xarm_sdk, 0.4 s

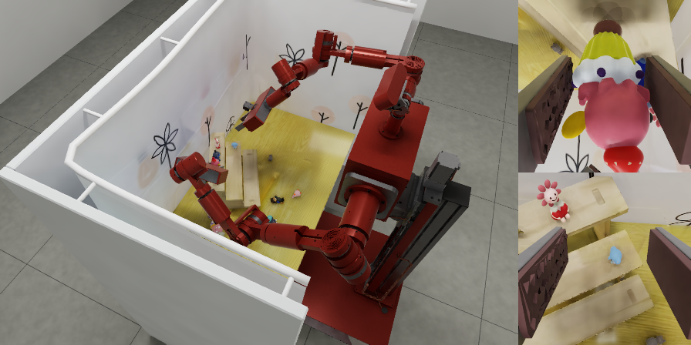R 512 -45 275, 61 4 -79, 6 -100 -1, 43. L 527 138 213, 4 -69 -72, 100 5 0, 39. Camera 35 825 1302, 25 -54 -80, -91 -42 0
right.set_servo_cartesian([511.7, -45.4, 274.9, -179.3, -37.9, 3.0])
right.set_gripper_position(392)
left.set_servo_cartesian([526.7, 137.6, 212.6, 179.8, 44.1, 92.8])
left.set_gripper_position(354)

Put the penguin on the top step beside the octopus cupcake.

right.set_servo_cartesian([508.3, -58.2, 282.2, -179.7, -38.2, -1.2])
right.set_gripper_position(394)
left.set_servo_cartesian([526.5, 138.0, 212.3, 179.9, 44.1, 92.9])
left.set_gripper_position(255)
